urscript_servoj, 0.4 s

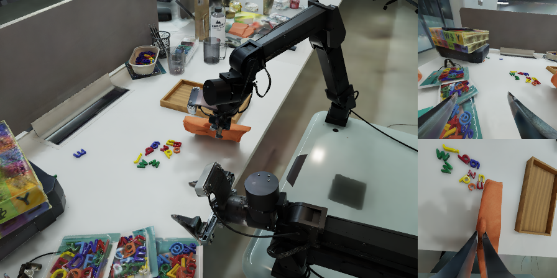R joints 58 120 104 -63 28 36, 311 29 110, 46 -12 -88, 25 -94 25, 11. L joints 5 4 0 -6 -2 -2, 242 315 132, 98 7 -20, 8 -100 5, 88. Camera 5 694 688, 33 -68 -65, -90 -43 0
servoj([1.0085, 2.0917, 1.8232, -1.1074, 0.4863, 0.6317]) # right
rq_move(224) # right
servoj([0.0798, 0.0708, 0.0012, -0.1030, -0.0293, -0.0432]) # left
rq_move(0) # left

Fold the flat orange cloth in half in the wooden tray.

servoj([0.9715, 2.0197, 1.8311, -1.1655, 0.4828, 0.5780]) # right
rq_move(255) # right
